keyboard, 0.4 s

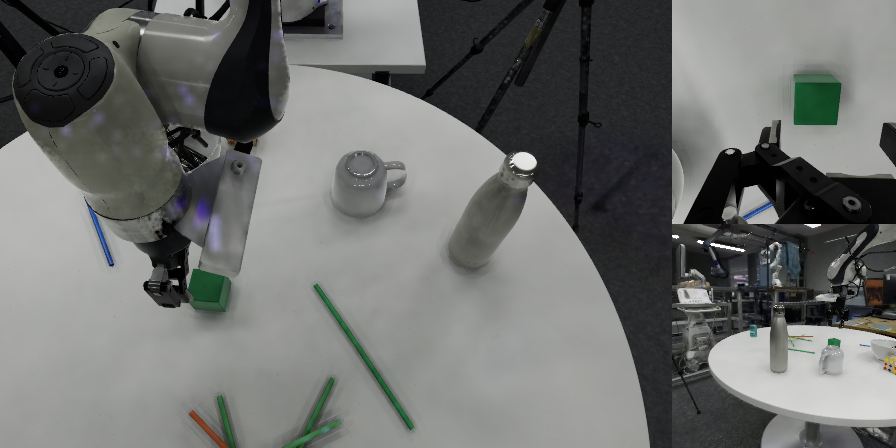R -187 568 233, 0 100 0, -9 0 -100, 80. Camera 688, 1 88 47, 100 -1 0

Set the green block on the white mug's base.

> a1 f52 w1 x9
